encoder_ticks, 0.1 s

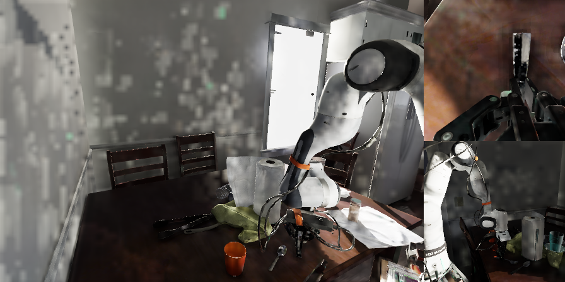R joints -15 21 -8 -152 29 173 24, 346 -194 23, 0 1 -100, 96 26 0, 14. Camera 200 573 604, 59 -77 -23, -79 -61 1
1881,2287,1953,316,2380,4011,2324,14

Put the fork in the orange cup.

1975,2175,1840,272,2276,3939,2415,0
